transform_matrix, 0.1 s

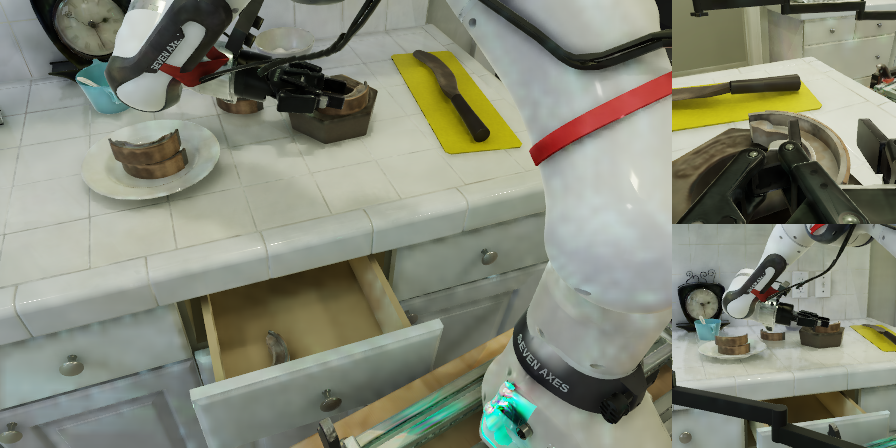R 512 -18 297, -56 -81 -17, -83 56 0, 46. Camera -130 374 714, 62 -38 -69, -51 -86 1
matrix: -0.101 -0.825 -0.556 0.512 -0.141 0.565 -0.813 -0.018 0.985 -0.003 -0.173 0.297; gripper: 0.046

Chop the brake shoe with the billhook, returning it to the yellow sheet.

matrix: -0.110 -0.816 -0.567 0.518 -0.144 0.578 -0.803 -0.013 0.983 -0.007 -0.182 0.322; gripper: 0.050
